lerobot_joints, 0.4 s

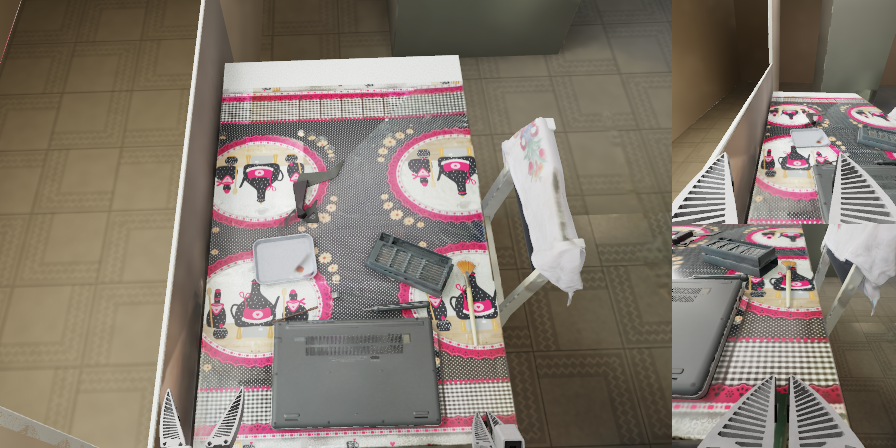R joints -117 0 12 -147 5 -35 8, 275 -284 17, 71 1 -70, 1 -100 0, 14. L joints 141 -17 -6 -161 -1 0 -18, 289 256 234, 94 0 -35, 0 -100 2, 119. Camera 36 6 1309, 49 1 -87, -2 -100 -2
{"right_j1.pos": -117.3, "right_j2.pos": -0.3, "right_j3.pos": 11.5, "right_j4.pos": -147.2, "right_j5.pos": 5.2, "right_j6.pos": -34.6, "right_j7.pos": 7.8, "right_grip.pos": 11, "left_j1.pos": 140.8, "left_j2.pos": -17.2, "left_j3.pos": -5.7, "left_j4.pos": -160.7, "left_j5.pos": -0.7, "left_j6.pos": -0.4, "left_j7.pos": -18.3, "left_grip.pos": 99}

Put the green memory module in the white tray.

{"right_j1.pos": -117.9, "right_j2.pos": -0.2, "right_j3.pos": 11.6, "right_j4.pos": -147.9, "right_j5.pos": 5.3, "right_j6.pos": -35.1, "right_j7.pos": 7.9, "right_grip.pos": 11, "left_j1.pos": 140.8, "left_j2.pos": -17.2, "left_j3.pos": -5.7, "left_j4.pos": -160.7, "left_j5.pos": -0.7, "left_j6.pos": -0.4, "left_j7.pos": -18.3, "left_grip.pos": 99}
